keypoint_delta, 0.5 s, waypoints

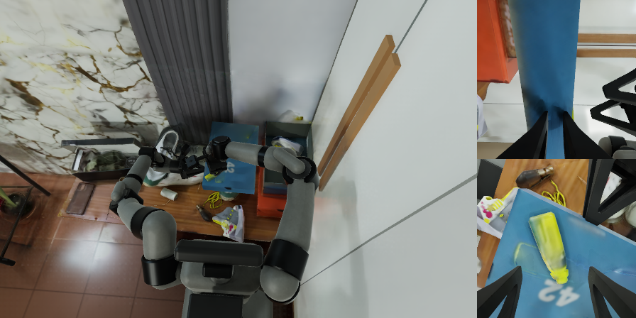R -83 1016 537, -8 100 -2, -35 -1 93, 59. L -139 1080 563, 100 0 -10, 0 -100 1, 13. Camera 1346, 1 87 49, 100 -1 0

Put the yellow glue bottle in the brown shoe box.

R500539499485500538515501459 L500500500500513500500487500
